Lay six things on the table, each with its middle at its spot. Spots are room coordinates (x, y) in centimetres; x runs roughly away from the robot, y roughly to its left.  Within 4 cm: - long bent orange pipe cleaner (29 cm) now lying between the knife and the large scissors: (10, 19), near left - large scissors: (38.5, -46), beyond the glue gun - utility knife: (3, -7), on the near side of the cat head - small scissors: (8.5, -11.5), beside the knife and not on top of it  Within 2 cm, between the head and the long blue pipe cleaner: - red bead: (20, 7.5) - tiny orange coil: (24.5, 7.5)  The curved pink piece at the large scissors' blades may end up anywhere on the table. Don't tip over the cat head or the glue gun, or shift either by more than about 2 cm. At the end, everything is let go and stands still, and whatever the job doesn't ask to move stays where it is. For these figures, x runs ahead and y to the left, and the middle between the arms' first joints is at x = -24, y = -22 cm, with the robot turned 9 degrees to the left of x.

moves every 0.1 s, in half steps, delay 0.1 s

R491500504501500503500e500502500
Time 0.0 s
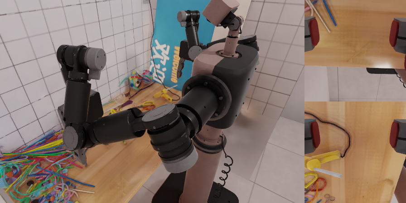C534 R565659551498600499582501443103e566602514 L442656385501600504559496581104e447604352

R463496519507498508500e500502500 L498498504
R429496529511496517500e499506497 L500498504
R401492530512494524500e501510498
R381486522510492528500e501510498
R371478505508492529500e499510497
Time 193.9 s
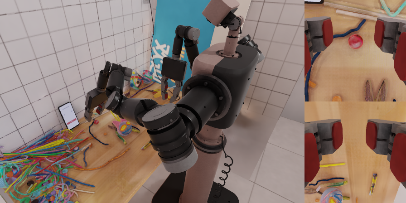C534 R529670499489598486576499435038e570620513 L414684477463589528561500579066e470601391

L502518501500500500484
L504520502
L503512499
L503512499e504516497
L502514501
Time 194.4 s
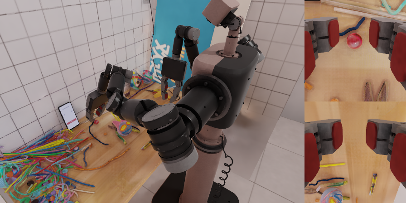C534 R529670499489598486576499435038e570620513 L414687478463588528561500579049e471602391

L504514502
L502512501
L502510501
L500510500
L500510500
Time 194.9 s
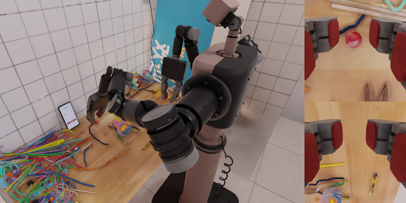C534 R529670499489598486576499435038e570620513 L414690478463589528561500579050e472604392

L502508501
L500508500e500512496
L501506498e500512496
L503506499e498510495
L500506500
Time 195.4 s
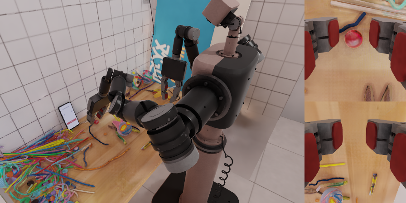C534 R529670499489598486576499435037e570620513 L415692478463589528561500579050e472605392

L500506500
L500506500
L500504500
L500504500
L500504500
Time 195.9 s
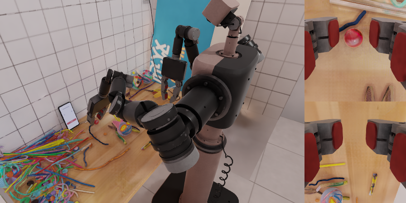C534 R529670499489598486576499435038e570620513 L414693478463589528561500579050e472606392

L501504498
L500504500
L500506500
L500504500
L500504500
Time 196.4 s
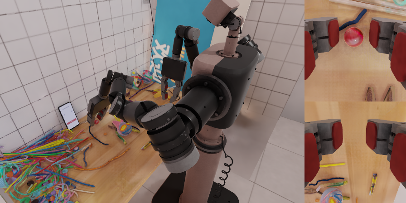C534 R529670499489598486576499435038e570620513 L415694478463589528561500579050e472606392

hold
hold
hold
hold
hold
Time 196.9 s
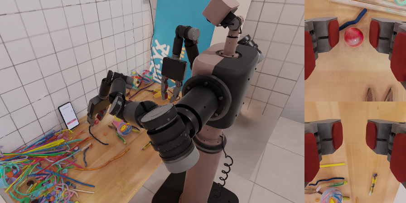C534 R529670499489598486576499435038e570620513 L414695478463589528561500579050e472606392

hold
L500502500
hold
hold
hold
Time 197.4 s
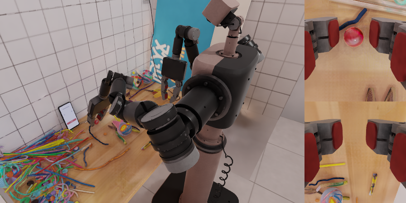C534 R529670499489598486576499435037e570620513 L414695478463589528561500579050e473606392

hold
hold
hold
hold
hold
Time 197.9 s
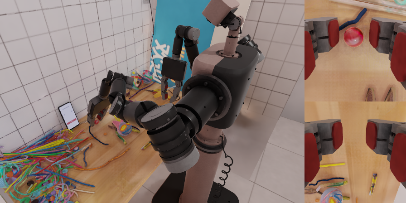C534 R529670499489598486576499435038e570620513 L414695478463589528561500579050e473606392

L500502500
L500504500
hold
hold
hold
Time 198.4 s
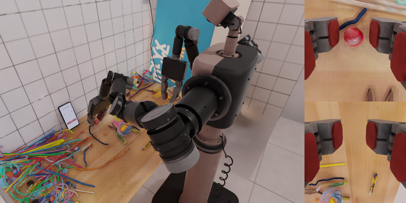C534 R529670499489598486576499435038e570620513 L414695478463589528561500579049e473606392

hold
hold
hold
hold
hold
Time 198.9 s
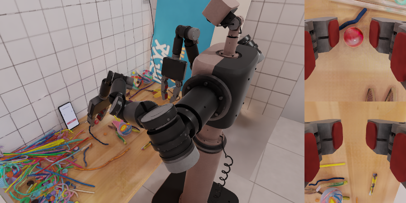C534 R529670499489598486576499435038e570620513 L414695478463589528561500579049e473606392

hold
hold
hold
L500500500500500500473
L500500500500500500473
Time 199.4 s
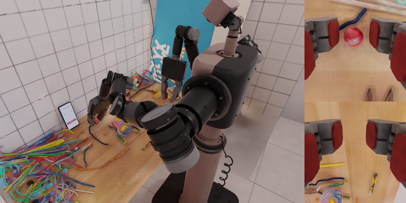C534 R529670499489598486576499435038e570620513 L414695478463589528561500579038e473606392

hold
hold
hold
hold
hold
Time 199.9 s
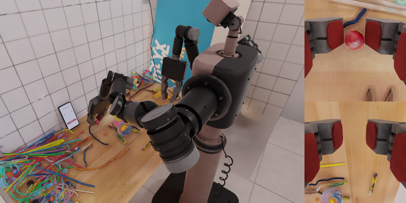C534 R529670499489598486576499435038e570620513 L414695478463588528561500579022e473606392

hold
L500496500
L500492500
L500488500
L500484500
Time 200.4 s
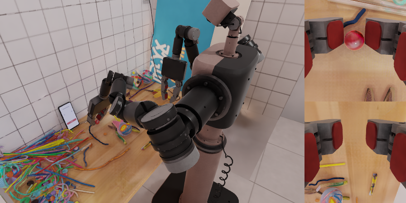C534 R529670499489598486576499435038e570620513 L415695479463588528561500579022e473606392

L500472500
L500462500
L497460501
L499462502
L499478502
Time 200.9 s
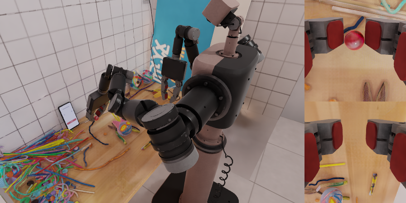C534 R529670499489598486576499435038e570620513 L415686478463588528561500579022e472603392

L499494502
hold
hold
hold
hold
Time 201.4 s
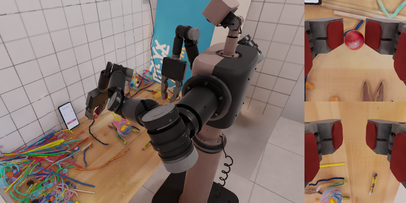C534 R529670499489598486576499435038e570620513 L414684479463588529561500579022e471602392

hold
hold
hold
hold
hold
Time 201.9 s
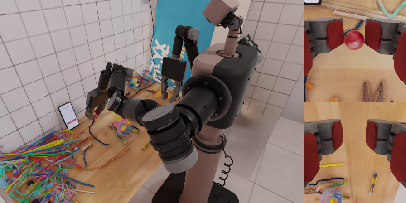C534 R529670499489598486576499435038e570620513 L414684479463588529561500579022e471602392

hold
hold
hold
hold
hold
